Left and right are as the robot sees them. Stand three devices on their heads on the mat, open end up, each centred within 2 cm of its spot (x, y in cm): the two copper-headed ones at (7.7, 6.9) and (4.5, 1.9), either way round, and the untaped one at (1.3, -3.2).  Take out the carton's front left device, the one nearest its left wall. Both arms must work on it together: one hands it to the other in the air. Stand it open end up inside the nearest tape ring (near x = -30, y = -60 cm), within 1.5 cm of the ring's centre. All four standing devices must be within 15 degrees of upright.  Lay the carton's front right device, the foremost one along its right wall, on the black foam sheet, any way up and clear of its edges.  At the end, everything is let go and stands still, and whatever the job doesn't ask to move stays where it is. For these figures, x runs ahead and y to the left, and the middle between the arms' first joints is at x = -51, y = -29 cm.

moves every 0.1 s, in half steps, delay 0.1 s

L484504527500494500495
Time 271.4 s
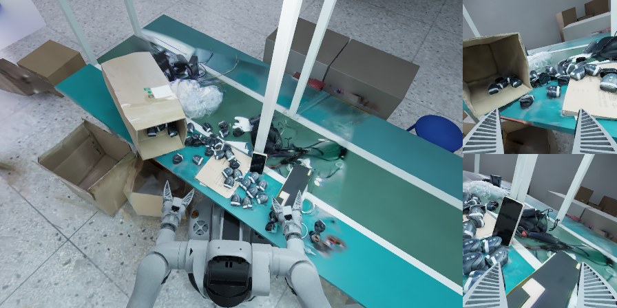C557 R574800387505537593594468508119e582755224 L445798398507535593593531482119e408756240

L468508554500490498495
L450508586500484496494
L441506604502480496494
L434502617504478498494
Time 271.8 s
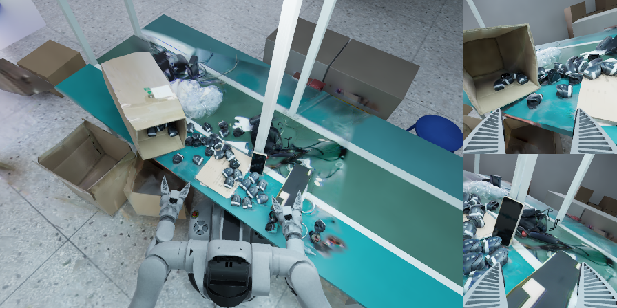C557 R574800387505537593594468508119e582755224 L438801409500536593595530489111e409770251

L432504623504478498494
L432504625502478496494
L432502623502478494494
L432502623502478496494
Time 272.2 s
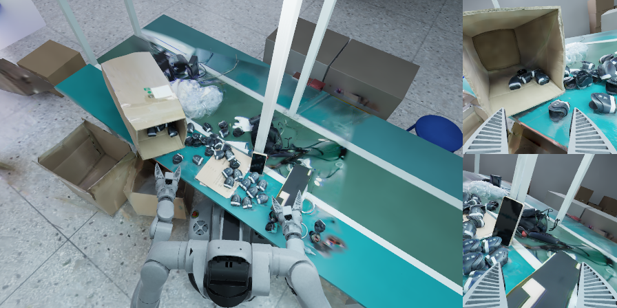C557 R574800387505537593594468508119e582755224 L424804432486536592596528504102e413790276

L434504623502478496494
L436506619502480496494
L436506615502480498494
L441510606502486498494
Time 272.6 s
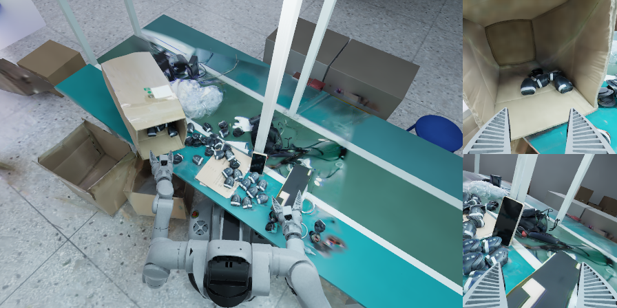C557 R574800387505537593594468508119e582755224 L411807455474537589595526517092e417797302

L447510602504490498494
L452514592502496500494
L458514583502498502494
L465510569502500502494
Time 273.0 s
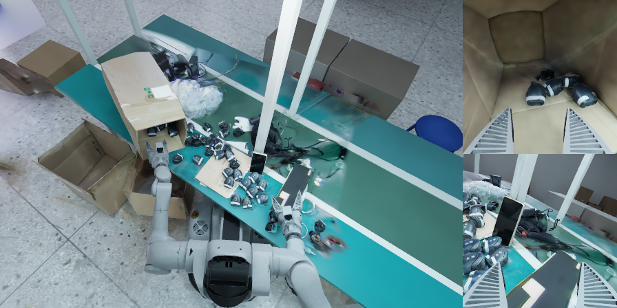C557 R574800387505537593594468508119e582755224 L401812473469537587594525523083e417795318

L472510556502500500494
L482502533500500500494
L495496512500500500494
L500496502500500502494
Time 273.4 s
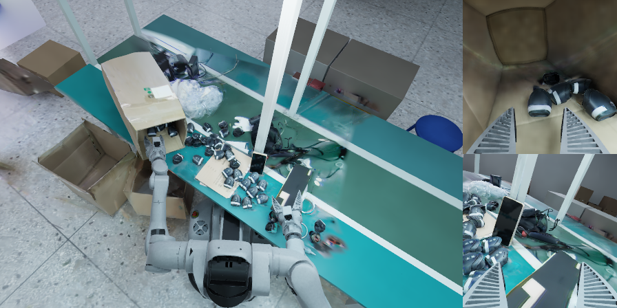C557 R574800387505537593594468508119e582755224 L396813482469537588594525523074e416793325

L500502500500500500494
L498500500500500500494
hold
hold
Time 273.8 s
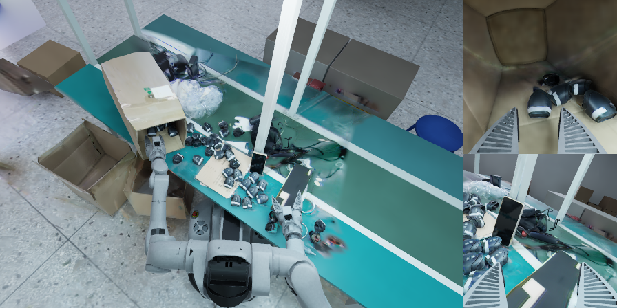C557 R574800387505537593594468508119e582755224 L396813482469537588594525523065e416793326

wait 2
L495508514498498496500
L488516529496496494500
L487518541495496492495
L489520547495496490495
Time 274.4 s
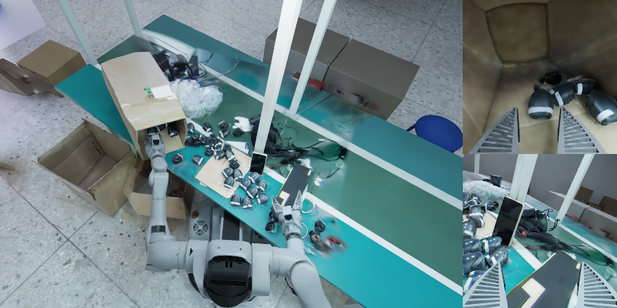C557 R574800387505537593594468508119e582755224 L394816486468539586594523525063e416791330

L493516545497498492500
L495510540
L498506528
L501502518
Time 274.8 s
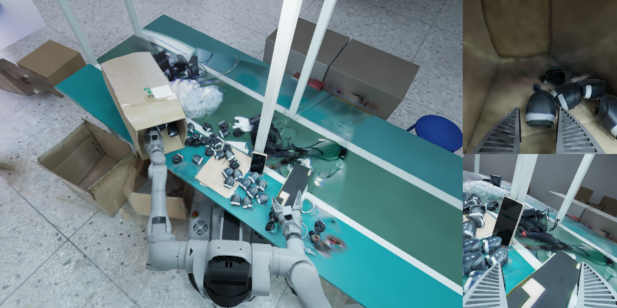C557 R574800387505537593594468508119e582755224 L391820493468542585594521526059e417788337

L503500512
L503500510
L505498508502502500495
L506496504502502500495
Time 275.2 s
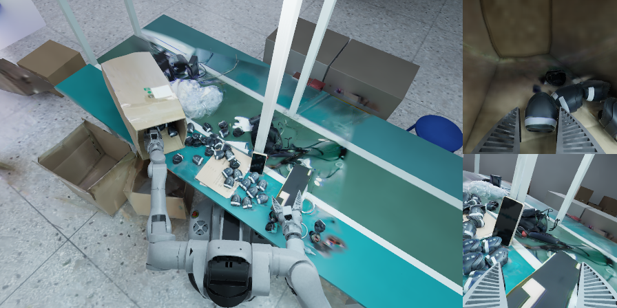C557 R574800387505537593594468508119e582755224 L390820495468542585594520526058e417787339

L504498502500500500494
L504500502500500500494
L504500502500500500494
L502500500500500500494
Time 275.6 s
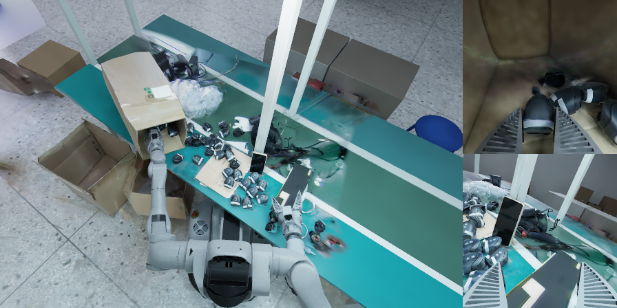C557 R574800387505537593594468508119e582755224 L391820495468542585595520525050e417787339

L502500500500500500495
L503494492500500500495
L507486485500500500507
R482496507499496508495 L514486469
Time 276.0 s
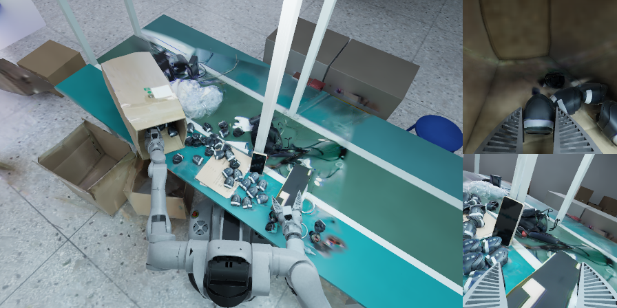C557 R574800387505537593594468508119e582755225 L391818495468541585594521525049e417788338

R465494514497490516495 L521488454
R455488523497488520494 L532494436
R454486525496486522494 L539496423
R446484530496484526494 L546494409
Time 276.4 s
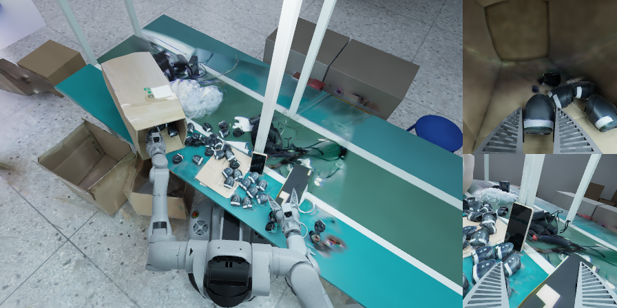C557 R567799390494539592597479515112e583761228 L396814485468541585594521526049e418792330

R440482532496484528494 L551492398
R438482534496482528494 L559486392500504498500
R436482538494480528494 L567480389502506498500
R437482540494480530494 L583480398506518500500
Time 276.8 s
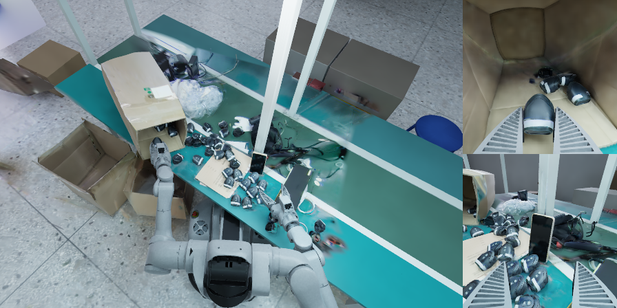C557 R553796395474540588596501528102e585774239 L407810466469540586595520524049e421797314

R437480542496480530494e533560594 L596482409512528499500
R439482540494480530494e537548594 L611482426520542501500
R437484540494478528494 L622484435524552502500
R435484541494478528494 L624484437524556502500
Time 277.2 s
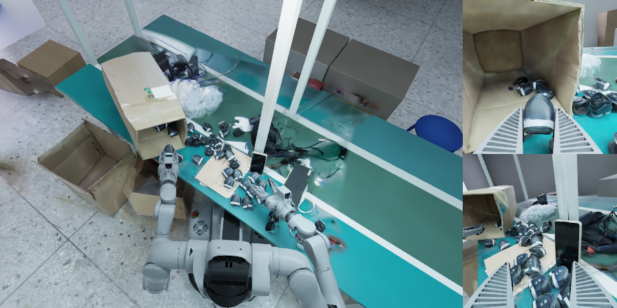C557 R540794402453536580588524541093e589786256 L427804451490529595598518505049e417796291

R435482541494478528494 L626486439526556502500
R435482541492478529494 L626486441526556502500
R437482540492478531494 L624484441526558502500
R438482538494478528494 L622480443528558502500
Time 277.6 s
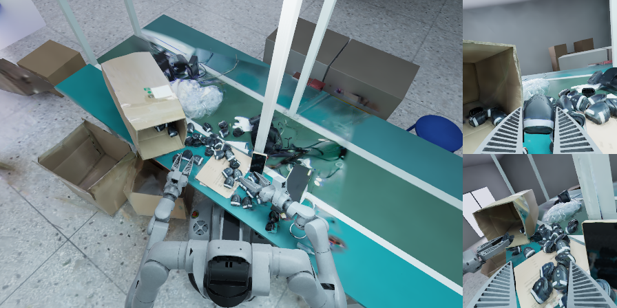C557 R525792409434529569573544551084e592793275 L453799440529510595593522470049e407786276

R438482536494480526494 L621478446530556502500
R444482534494482524494 L619476448528554502500
R450482532494482522494 L613470454528552502500
R456484527493484521494 L594472463524544502500
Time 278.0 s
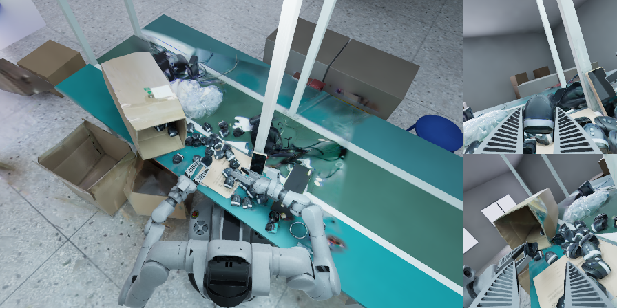C557 R513790415421519558556560558075e591796289 L478795428563494577575531441049e402785282

R460484525495486518494 L574474473522536502500
R477488516497492512494 L539482485512518501500
R495490508 L510488499506506500500
R496494500 L500496500
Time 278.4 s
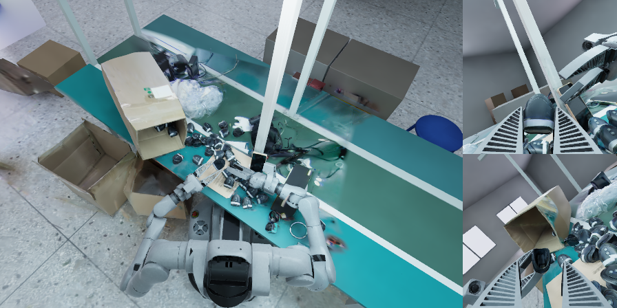C557 R507788419415512551545566559067e589797299 L491792423577487562561539432049e401787292

R496498498
R498498498
hold
R498498498
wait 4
R485502509
R471504520
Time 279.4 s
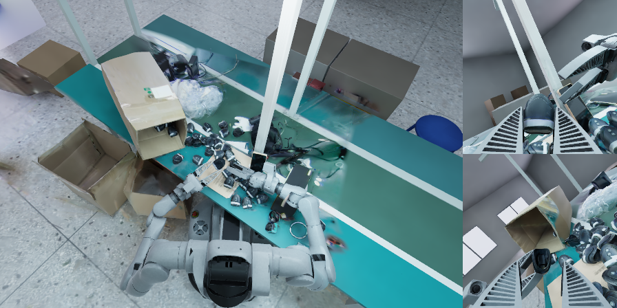C557 R506788419415512551544567559066e588797300 L491792423578486561561540431049e401787293

R464504533502500502500
R461506541
R465500539
R472498536
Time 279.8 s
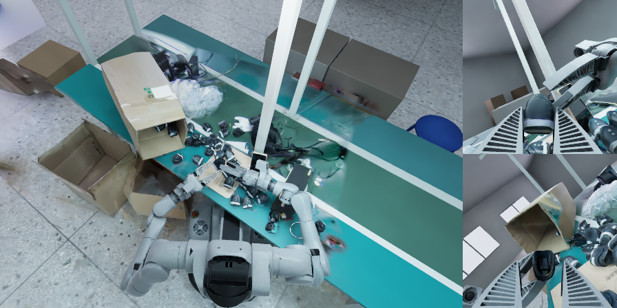C557 R497789423413511549542568560066e584798304 L491792423578486561561540431049e401787293

R484498525
R493500519
R499502514
R501502512
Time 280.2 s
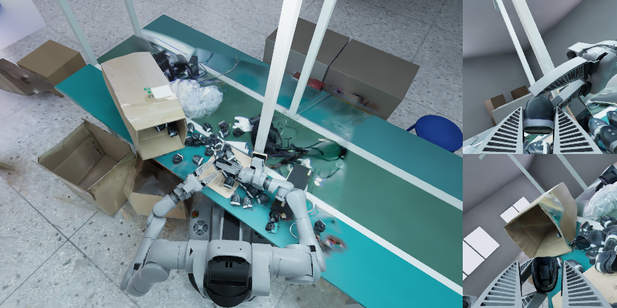C557 R493789426414510549542568560066e581799308 L491792423578486561561540431049e401787293

R503502512502502498495
R503502510502502498495
R505500510502502498494
R505500508502502500494
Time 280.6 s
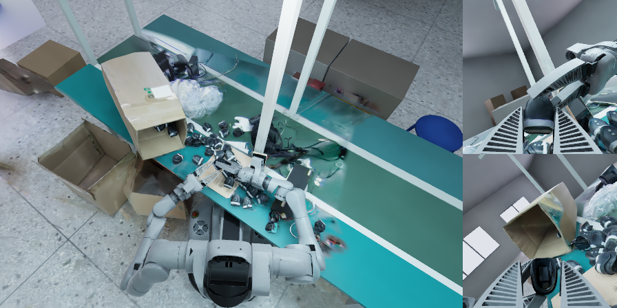C557 R493789427414510549542568560061e581799308 L491792423578486561561540431049e401787293

R504502506502502500494
R504502506502502498494
R502504502500502498494
R502504502500500500494
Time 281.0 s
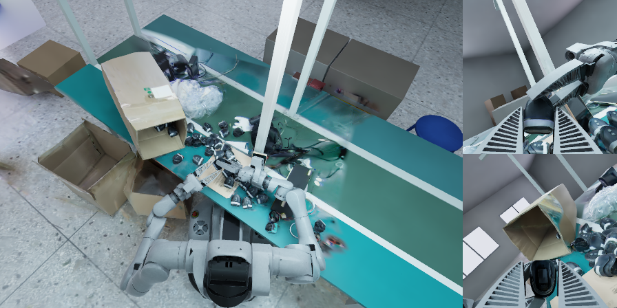C557 R493789427414510550543567560051e581799308 L491792423578486561561539431049e401787293

R500502500500500500494
R502502502500500500494
R500500500500500500494
R500500500500500500494
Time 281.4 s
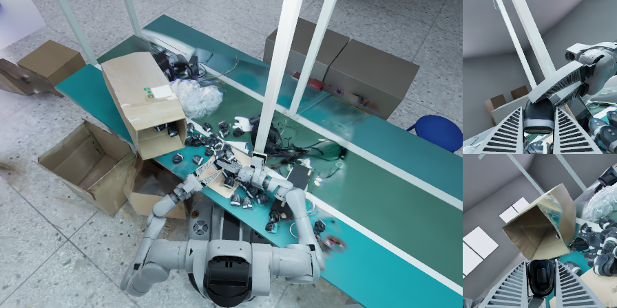C557 R493789427414510550543567560043e581799308 L491792423578486561561540431049e401787293

R500500500500500500494
R500498500500500500494
R500498500500500500495
R500500498500500500495 L498500500500498500514
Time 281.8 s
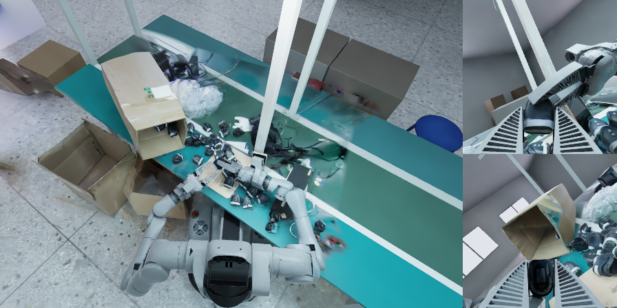C557 R493789428414510550543567560040e581799308 L491791423578486561561540431049e401787293

R500500498500500500507 L498500500500498500512
L489502493500500500508
L481504487
L468506478498498500500
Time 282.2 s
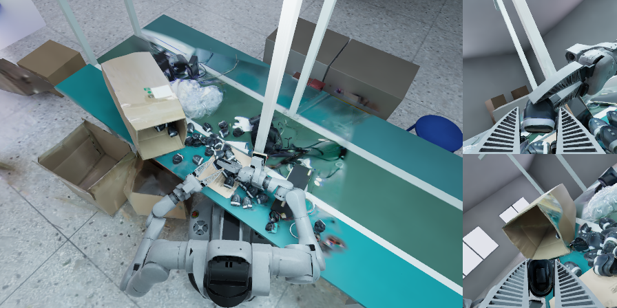C557 R493789427414510550543567560040e581799308 L489792422578486561561540432060e401786291

L458510473
L449514481490492497500
L440516498481484493500
R520498477500498496500 L438520526469474488500
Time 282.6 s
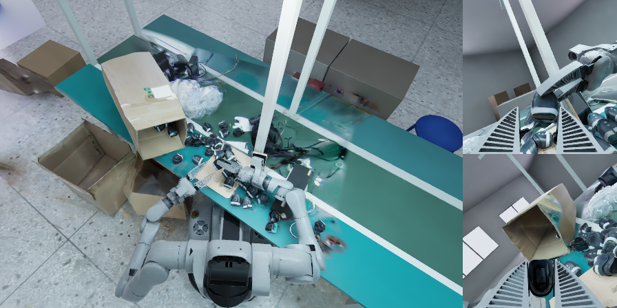C557 R493789427414510550543567560040e582799308 L480793419575487565565536433060e399783286

R539498451499494492500 L439522546463468487500
R555504420497490488500 L440522558459464485500
R566504403497486486500 L438520564457462485500
R571508391497486484500 L440516564459458485500
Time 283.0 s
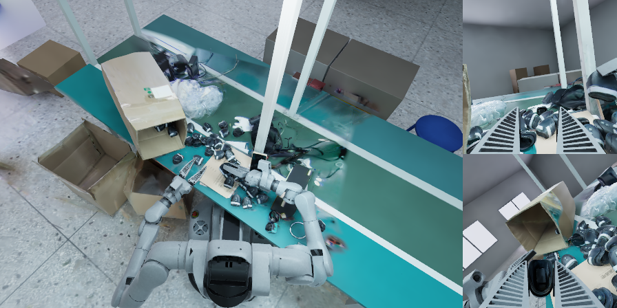C557 R503788418413515547545564562040e590796302 L467796430557500582582512444060e398781279

R574510387497486482500 L440514564461458487500
R576518384497488482500 L440510564463456487500
R578522386497490482500 L438506566465456488500
R581532390497496480500e548438388 L442504564467454486500
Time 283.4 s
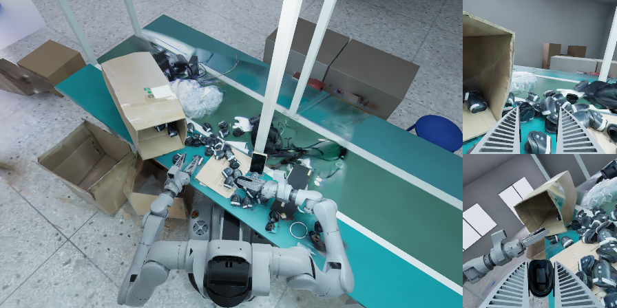C557 R520786398412524541547558566040e603788288 L454801443530522593595491472060e403785283

R583538394498500478500e530440378 L442504566467454486500
R583540396500502478500 L447506568469454486500
R583540396501504480500 L449506570473452486500
R585544400502510478500 L455512571477456488500
